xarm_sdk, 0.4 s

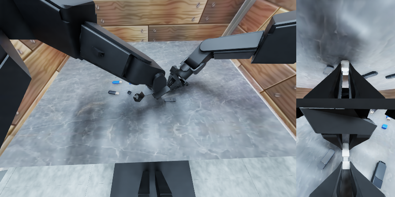R 470 -76 13, -37 64 -67, 86 51 0, 18. L 442 -29 13, 12 -23 -97, 86 51 -1, 18. Base. Camera 218 24 367, 49 0 -87, -1 -100 -1
right.set_servo_cartesian([470.3, -75.6, 13.5, 179.8, -47.7, 120.7])
right.set_gripper_position(155)
left.set_servo_cartesian([441.6, -28.9, 13.3, -179.3, 14.9, 120.6])
left.set_gripper_position(155)
base.move(0.0, 0.0, 0.0)

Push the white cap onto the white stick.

right.set_servo_cartesian([465.6, -63.5, 12.8, 179.5, -47.4, 120.7])
right.set_gripper_position(0)
left.set_servo_cartesian([440.5, -27.5, 12.4, -179.4, 14.6, 120.3])
left.set_gripper_position(0)
base.move(0.0, 0.0, -0.1)
